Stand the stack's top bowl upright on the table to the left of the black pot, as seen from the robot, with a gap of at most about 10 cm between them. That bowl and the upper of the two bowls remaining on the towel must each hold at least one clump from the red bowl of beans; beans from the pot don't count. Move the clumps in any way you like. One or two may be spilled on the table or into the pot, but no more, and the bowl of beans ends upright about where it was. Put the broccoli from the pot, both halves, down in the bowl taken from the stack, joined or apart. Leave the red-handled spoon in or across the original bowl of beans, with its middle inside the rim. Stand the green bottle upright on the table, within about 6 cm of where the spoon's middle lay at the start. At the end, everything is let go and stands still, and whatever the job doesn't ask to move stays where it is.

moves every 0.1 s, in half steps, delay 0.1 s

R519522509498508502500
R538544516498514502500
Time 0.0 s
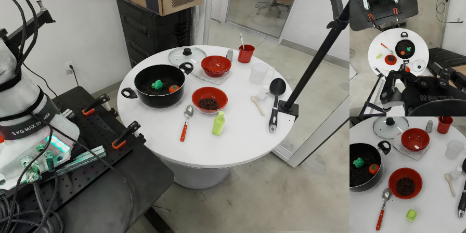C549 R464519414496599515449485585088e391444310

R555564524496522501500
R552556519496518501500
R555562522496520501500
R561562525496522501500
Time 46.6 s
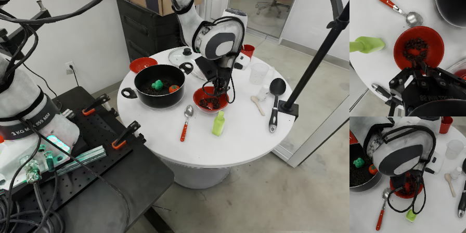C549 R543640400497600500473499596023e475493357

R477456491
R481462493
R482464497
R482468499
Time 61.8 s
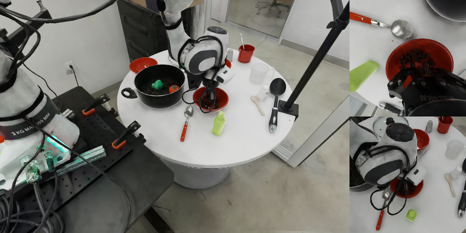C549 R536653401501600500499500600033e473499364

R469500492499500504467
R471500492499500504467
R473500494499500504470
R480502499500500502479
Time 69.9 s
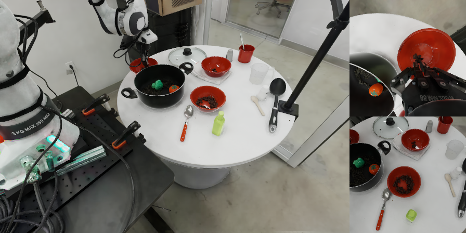C549 R456646469498600497497503600014e431496396

R499530518507504497522
R499524518507504497522
R499518518507506497521
R499516518507506497513
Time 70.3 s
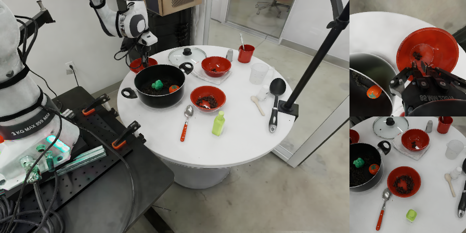C549 R456648469499600497497503600027e431498397

R498514516507504497500
R498514512505504497500
R497512508
R499506504
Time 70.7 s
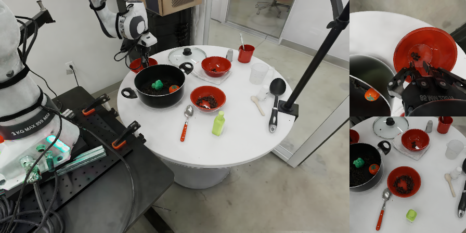C549 R456649471499600499499501600035e431499397

hold
R506498501
R506496499
R505496497
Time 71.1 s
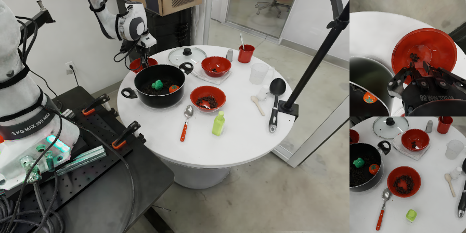C549 R455650472500600500500500600035e430500398

R503498496
R501498496
R501498496
R499498496
R499498496
R498498498
R498498498
R498498498
R498498498
R499498496
R499498496
R499498496
R499498496
R501452494504510501500
R501406492508520499500
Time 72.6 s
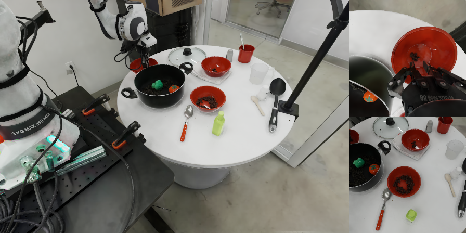C549 R456650472500600500500500600035e430498397

R505366482514534498511
R506342473521544497511
R510346441522550499517
R514360413522552501508
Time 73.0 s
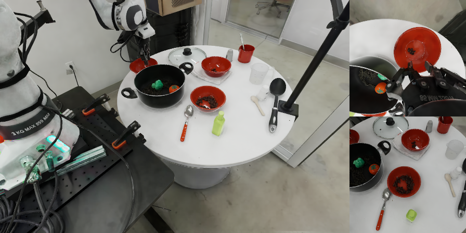C549 R459634472503600506515494599047e428487393

R521402394522548501516
R524438386520542501509
R526466389520538503507
R529490393520536503507
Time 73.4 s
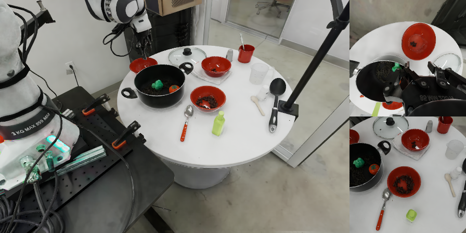C549 R463621459506599514537485592064e427472383

R530502401520536505507
R528506413520532505505
R521502436516524502500
R517496448514520502500
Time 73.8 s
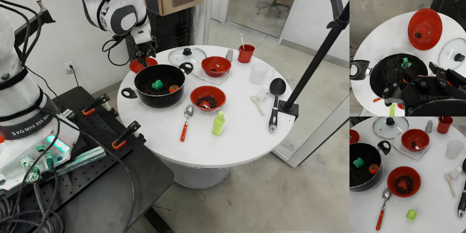C549 R467622444507598520553479582071e433469378

R516492460514516502500
R513488465512514502500
R515488468512512500500
R516488472510510499500
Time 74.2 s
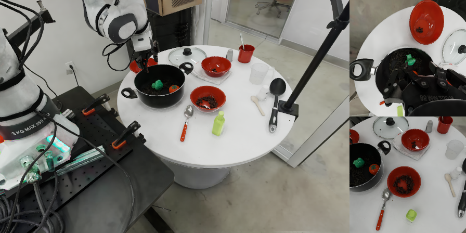C549 R469623437507597524560476576071e440468374

R513488478510510499500
R511488481508508499500
R510488485508508499500
R510488485508506499500
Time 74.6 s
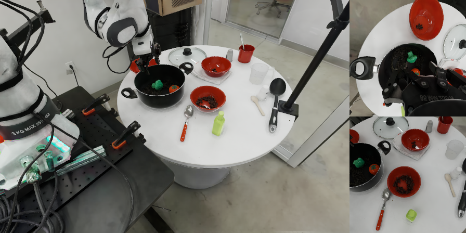C549 R471623433508596526564475573071e443468371

R512490488508506499500
R511490492506506499500
R508490497504504499500
R506490503
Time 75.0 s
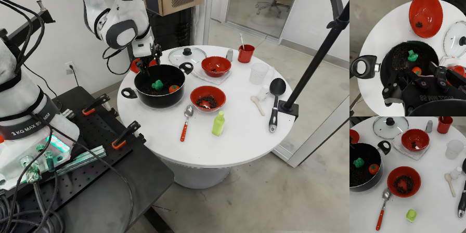C549 R472623431508596527566474570071e446468369

R503490505
R503490505
R503490505
R504490503
R504492499
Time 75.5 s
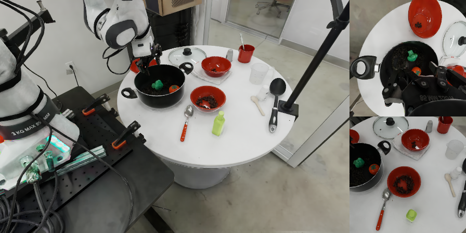C549 R472623431509596528567473570071e446468369

R505496497
R505498497
hold
hold
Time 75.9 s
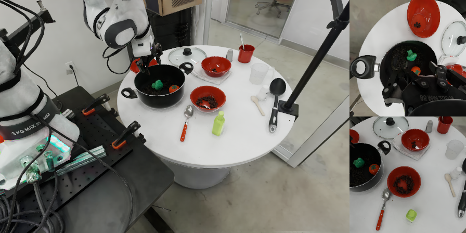C549 R472622431509595529567473569071e446468368

hold
hold
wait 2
R503528505499490510500
R507554509495480522500
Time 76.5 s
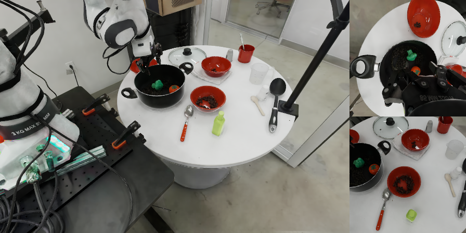C549 R472622431509595529567473569071e446468368

R510580512492474531500
R518598517491470537500
R519612523494478529500
R514620528497484522500
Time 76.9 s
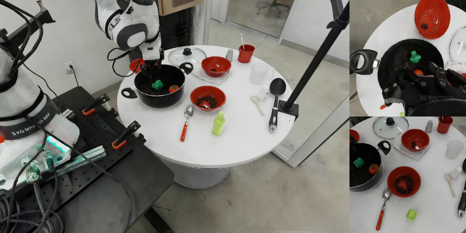C549 R472628430496597526561482577071e454471365

R502614529500492514500
R494602527499494510500
R495582523499496506500
R499564520
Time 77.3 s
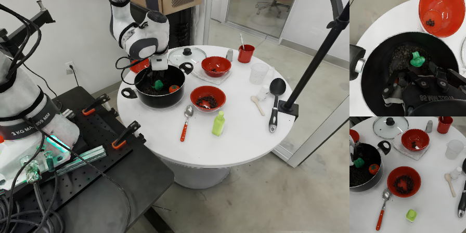C549 R473642432487596525559488580071e464484366

R504548517
R504540513
R505532511
R505530509
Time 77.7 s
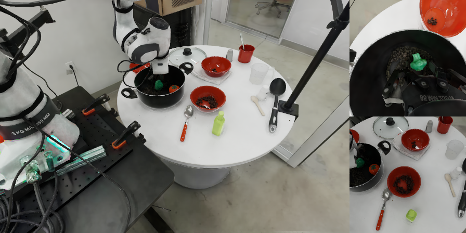C549 R473646434485596525559488580071e466489368

R505526507498496498460
R505524505498496498460
R506524503498498498460
R506524503498498498460
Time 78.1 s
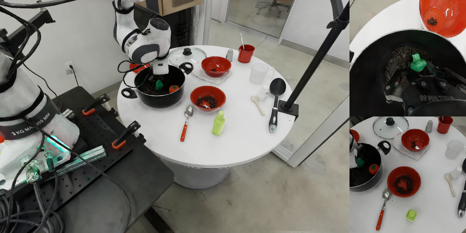C549 R473647435485596525558488580057e466490368

R504522501498498498460
R504522501498500500460
R502522498498502500460
R502522498
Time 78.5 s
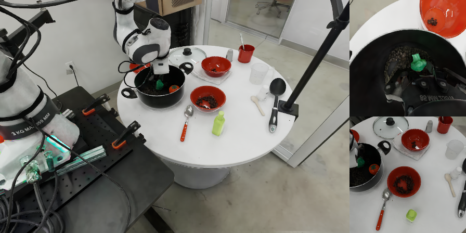C549 R473647435485596525557487581056e466490368

R502522498
R502522498
R502522498
R505478493
R508434485
R511388479
R510348473
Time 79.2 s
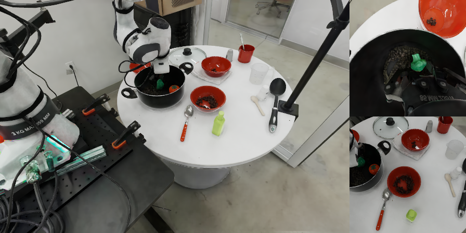C549 R475645436486596526557486581056e465488367

R501324464495502503490
R491358460495502505490
R488360454493502505490
R482404457493502505490
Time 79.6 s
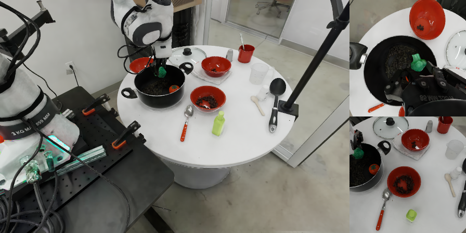C549 R478626436488595527556484581056e460474361

R479436463493502505490
R478464469495504505490
R478480473495504507490
R479484477495504507490
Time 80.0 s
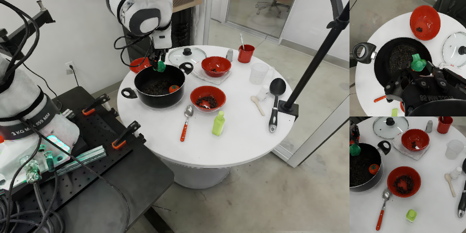C549 R478618433488596526556485582056e456467356

R483484479497504508490
R488482484497504506490
R493484489
R497490493
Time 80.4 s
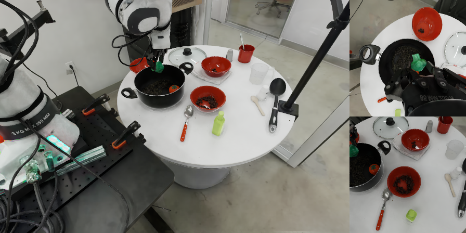C549 R476617431485596525557488581056e455466355

R498496498
hold
R500504502
R500504502
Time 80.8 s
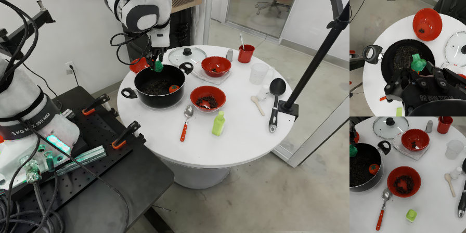C549 R476616430485596524558488581056e454464354

R501504504
R501504504
R501504504
R501504504
R501504504
R501504504
R488494529498500498490
R474484553495500495490
R461474573491498493490
R469476560493498495490
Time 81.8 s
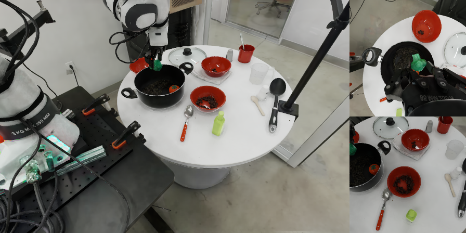C549 R475616432485596524558489580056e453464356

R471482561489498492490
R475492559487498490490
R476502567485498490490
R479502560487498490490
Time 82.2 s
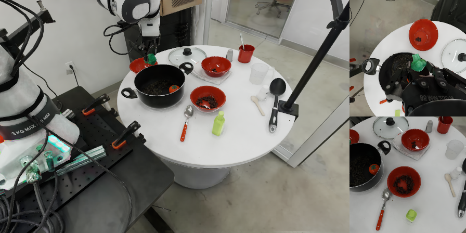C549 R467614444488597520558491581056e445464364

R477516563487498490490
R479530566485498490490
R475542573485498490490
R483540564487498490490
